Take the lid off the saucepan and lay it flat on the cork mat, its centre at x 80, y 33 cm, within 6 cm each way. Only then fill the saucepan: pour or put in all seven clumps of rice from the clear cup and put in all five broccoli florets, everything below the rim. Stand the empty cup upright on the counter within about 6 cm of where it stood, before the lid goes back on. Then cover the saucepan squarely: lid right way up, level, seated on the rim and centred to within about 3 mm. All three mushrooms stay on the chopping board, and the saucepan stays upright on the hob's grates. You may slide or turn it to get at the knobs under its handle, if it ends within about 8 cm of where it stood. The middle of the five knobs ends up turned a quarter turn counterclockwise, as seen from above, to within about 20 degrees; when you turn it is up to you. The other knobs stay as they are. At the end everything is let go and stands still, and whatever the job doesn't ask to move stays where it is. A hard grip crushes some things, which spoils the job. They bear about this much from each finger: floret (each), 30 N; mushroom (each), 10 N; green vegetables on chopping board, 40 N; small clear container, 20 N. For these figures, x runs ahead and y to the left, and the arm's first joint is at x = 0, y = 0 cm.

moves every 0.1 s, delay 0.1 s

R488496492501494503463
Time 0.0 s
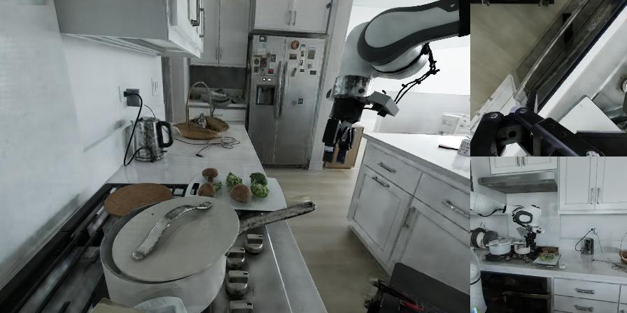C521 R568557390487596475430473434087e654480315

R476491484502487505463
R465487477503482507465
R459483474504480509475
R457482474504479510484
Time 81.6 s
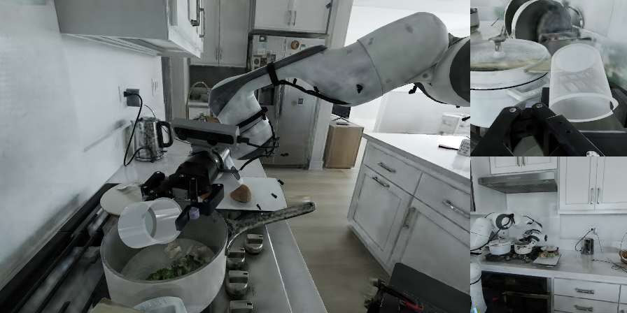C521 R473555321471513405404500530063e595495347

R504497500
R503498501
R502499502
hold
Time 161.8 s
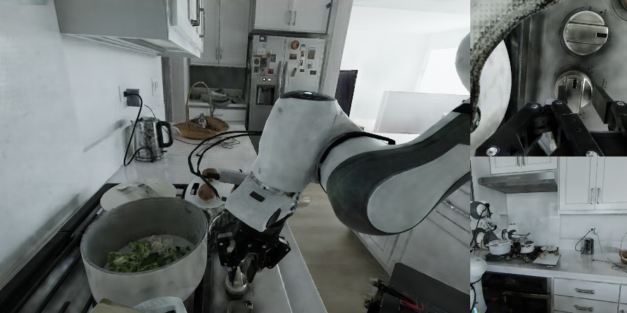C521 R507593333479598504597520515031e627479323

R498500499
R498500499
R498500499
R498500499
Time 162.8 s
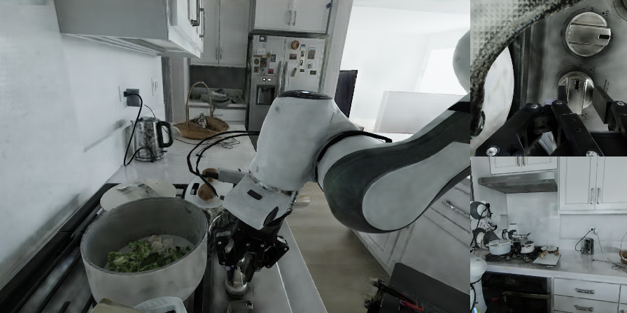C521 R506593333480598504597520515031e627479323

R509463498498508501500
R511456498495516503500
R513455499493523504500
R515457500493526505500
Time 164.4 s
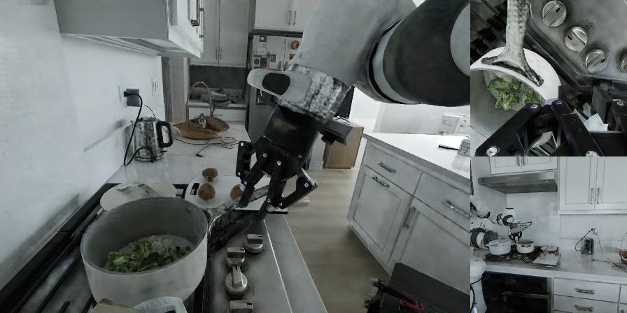C521 R508553330466594497566521428031e647479316

R462490505491530504500
R457491506491530505500
R455491506491530505500
R455491507492531505500
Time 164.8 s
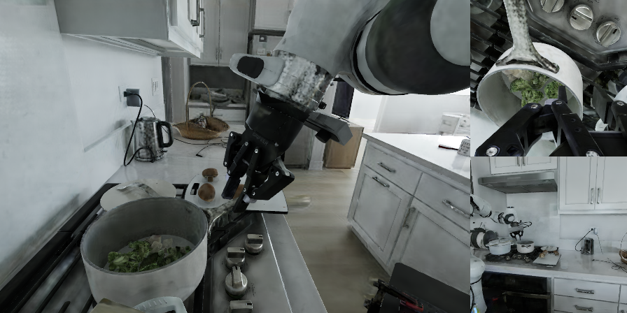C521 R498550330463593497543514411031e641478317

R455490508492531505500
R457490509494529505500
R466493509496522504500
R470494509497519504500
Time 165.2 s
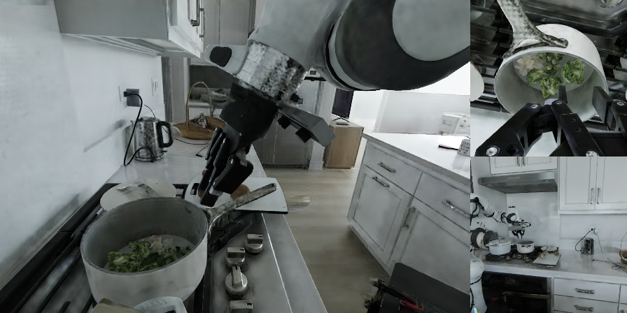C521 R488547329460592498518506402031e634478318

R473494509498517504500
R476494509499516504500
R478495509499515504500
R481496508500513504500
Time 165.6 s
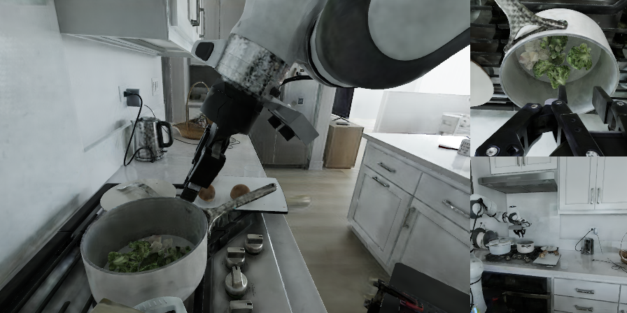C521 R483546329458591500505502400031e629479320

R483496508500511503500
R483497508500511503500
R484496508500510503500
R484497508501510503500
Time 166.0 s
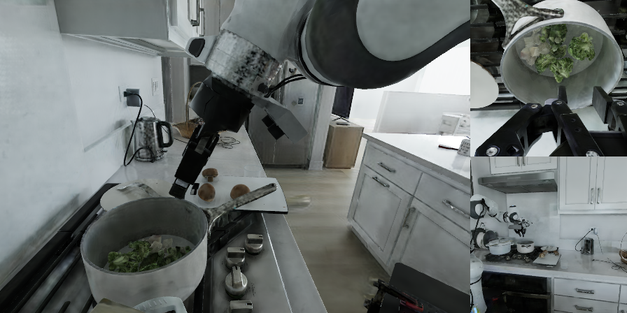C521 R479545329458591500497499400031e627479321

R488498508501508503500
R490499508502506503500
R493499508502505503500
R494499508503504503500
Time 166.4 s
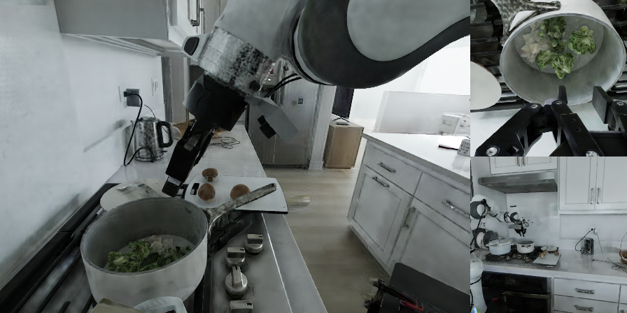C521 R478544330457590501493498400031e625479321

R494499508503504502500
R494499507503503502500
R495500505502503502500
R497501504
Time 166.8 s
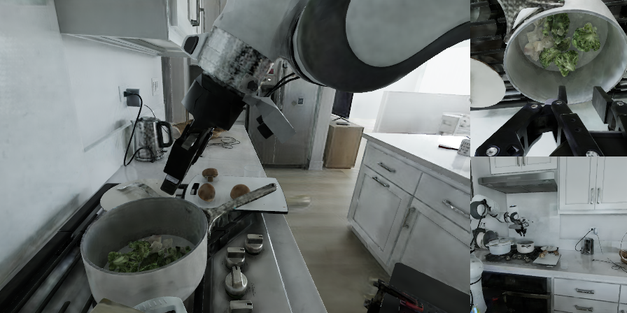C521 R476544331456590504491499400031e625479321

R499501502
hold
hold
hold
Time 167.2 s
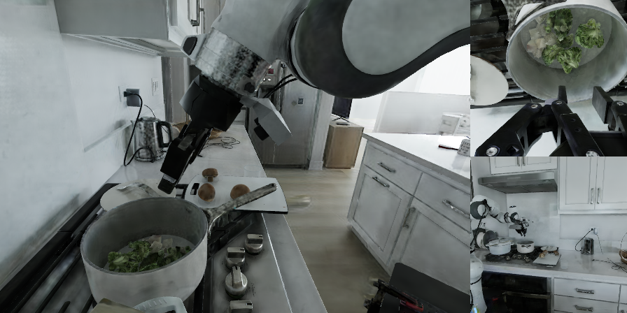C521 R476544331455589504489500401031e624479321

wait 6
R494503513500501500519
R486506525500502500519
R479510536500503500517
R472512541500503500508
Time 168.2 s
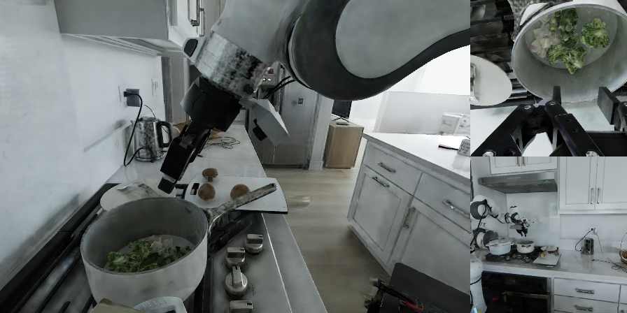C521 R475545336455589506487500401049e622480323

R467512543500503500500
R465511542499503500500
R464510541
R464510541499503500500
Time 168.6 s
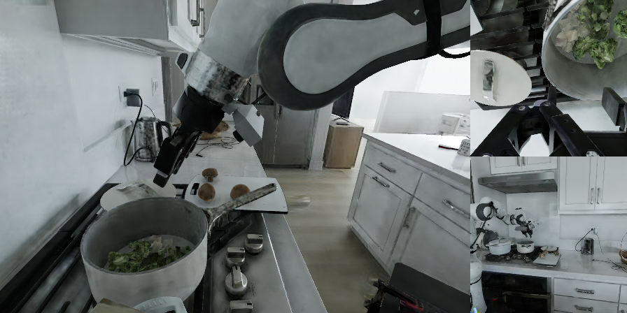C521 R468549349455589508483500401050e615482328

R464510541
R465512541500502500500
R465514541500503500500
R465515541
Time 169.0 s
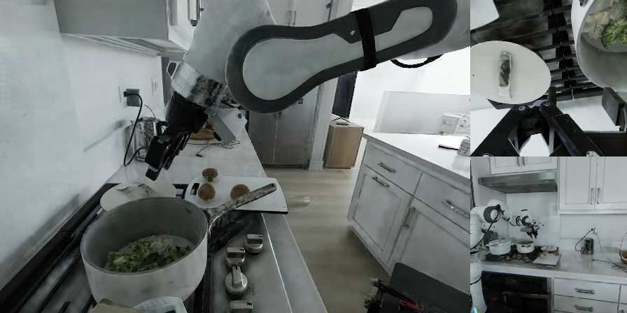C521 R461553361456589510480500402050e607486334

R465516541500503500500
R465517541499503499500
R465518541500503499500
R466520540500503499500
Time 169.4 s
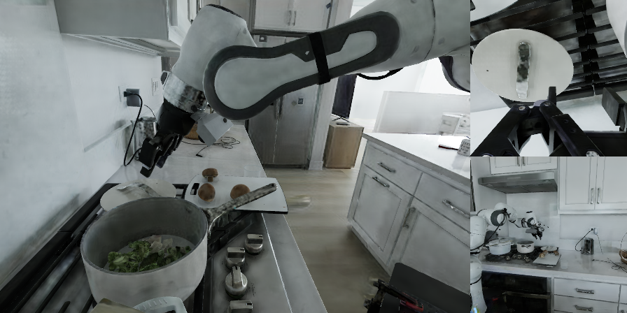C521 R453558373455589511476500403050e598491339

R467521540500503499500
R469521537500503498500
R476516527
R479515523
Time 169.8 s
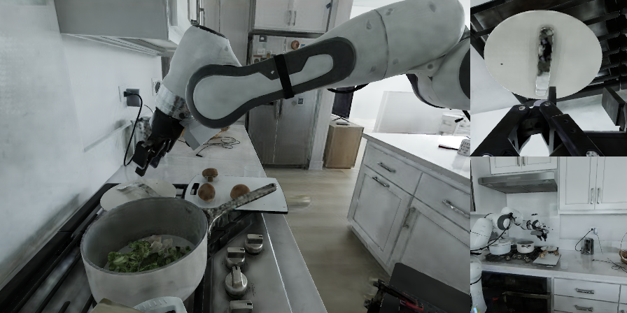C521 R445563384455588513472500404050e590498345

R482514519500501497500
R485513518500501497500
R487512517500501497500
R489512514500500497500
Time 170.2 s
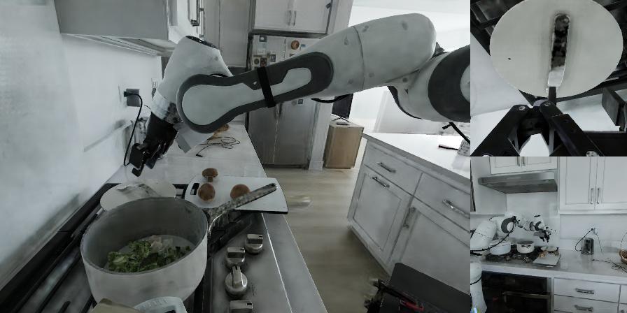C521 R441566390454588513470499405050e586503348

R490510511500500497500
R492509509500500496500
R493509508501499496500
R494508507501499496500
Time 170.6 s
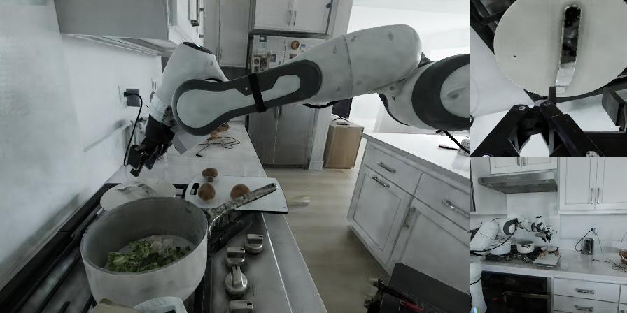C521 R439568393455588513469498405050e583507349

R494508506501499496500
R495508505501499496500
R496507503501499496500
R498506501501499496500
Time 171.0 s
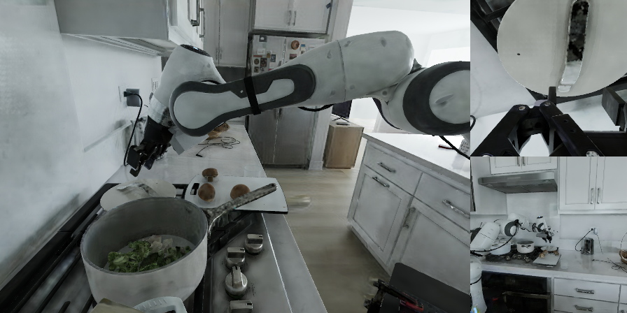C521 R438569395455588514468498405050e582509350

R499505499501499496500
R500505499501498496500
R500504498501498496500
R500505498501498496500
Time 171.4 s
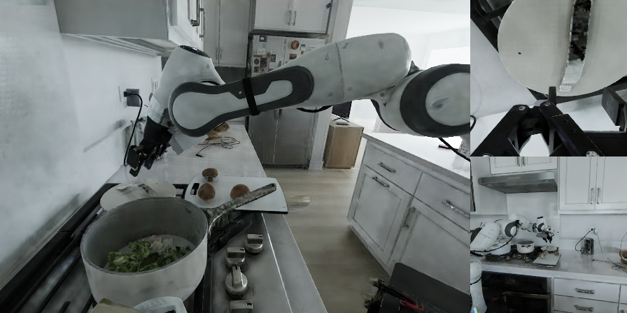C521 R438570395455588514468498405050e581509350

R499504498501498497500
R498503498
R499502499
hold
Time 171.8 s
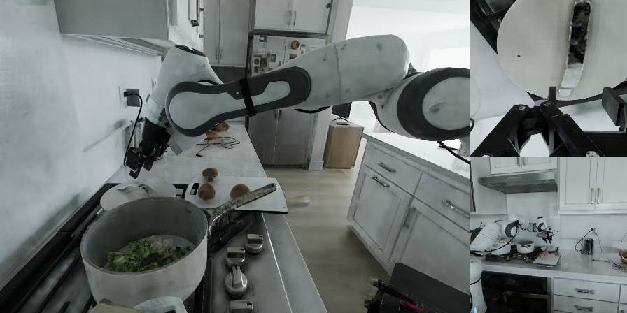C521 R437571395457589514469500405050e580510350

hold
hold
hold
hold
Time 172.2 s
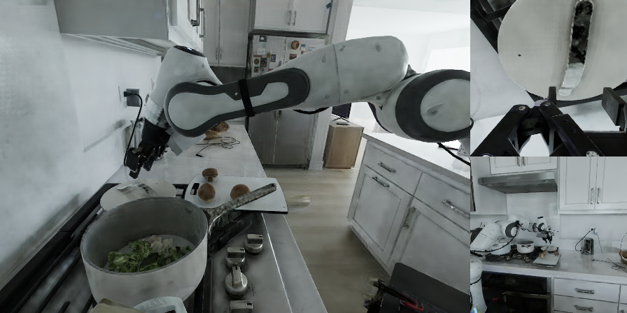C521 R437571395457589514470500405050e579512350

hold
R499512501500502500500
R496525502500504500500
R495535502500505501500
R493539502500506501500
R493532502500506503500
R494524501501505503500
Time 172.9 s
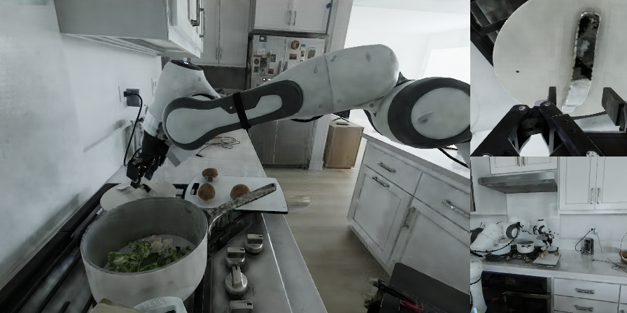C521 R437581396460590514467500405050e577514350

R496512501501504503500
R498505501501503503500
R498500501501503503460
R499499501501503503460
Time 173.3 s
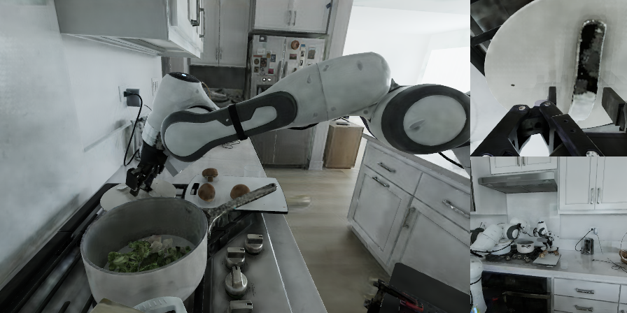C521 R436585396460590514467500406047e576516350

R499499501501503503460
R499499501501503503462
R500500500501502502471
R502501500501501501479
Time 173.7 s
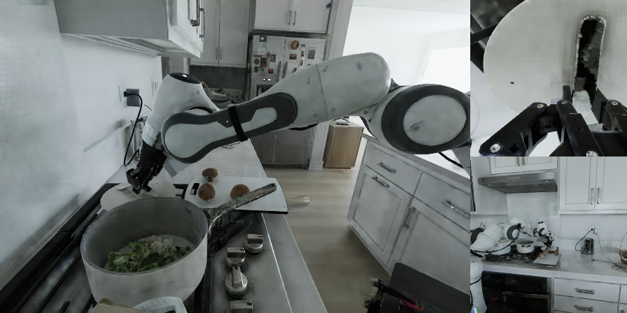C521 R435584396458589516465500406021e576516350

R503501499501501500479
R503501499500500499479
R503501499
R503501499
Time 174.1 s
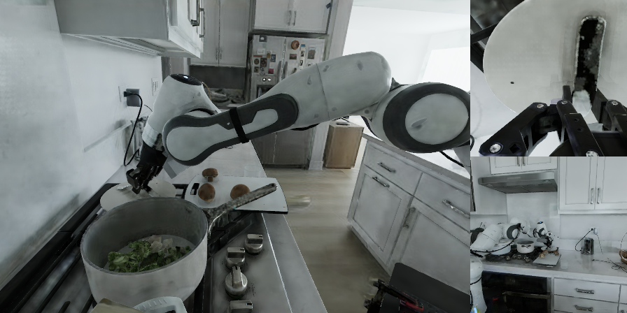C521 R435584396457589516464500407021e576515350

R502501499
R502501499
R505485499
R508469497
R510454496
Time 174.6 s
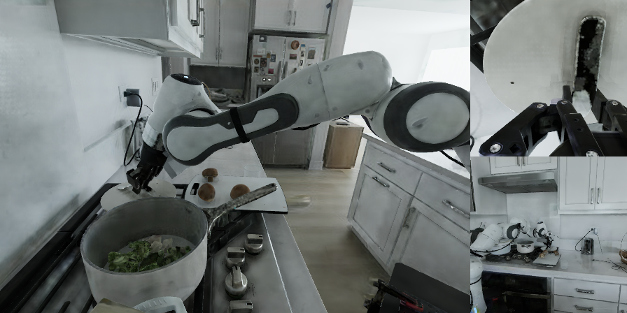C521 R436584396458589516464500407021e577514350

R510440496
R510432495
R510430494
R506444494
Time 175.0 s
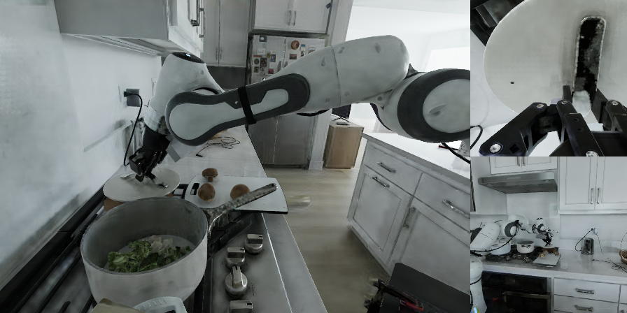C521 R440570396459590518464502407021e580509348

R502459495
R497474495
R494484496498499502490
R493488496498499502490
